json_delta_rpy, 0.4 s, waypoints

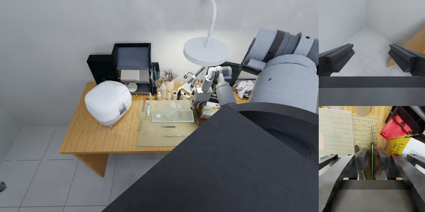R 419 -669 18, 9 -7 -99, -60 -80 0, 22. L 694 469 82, 73 -1 -68, 1 -100 2, 74. Base. Head -40 52. Camera 94 -39 873, 47 -40 -79, -65 -76 0

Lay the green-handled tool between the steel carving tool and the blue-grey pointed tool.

{"right": {"position": {"x": 0.0, "y": 0.0, "z": -2.0}, "rotation": {"roll": -0.1, "pitch": 0.0, "yaw": 0.1}, "grip": 0.29}, "left": {"position": {"x": -0.2, "y": 0.2, "z": -0.1}}, "base": {"forward": 0.0, "left": 0.0, "turn_left": 0.1}, "head": {"pan": 0.1, "tilt": 0.1}}
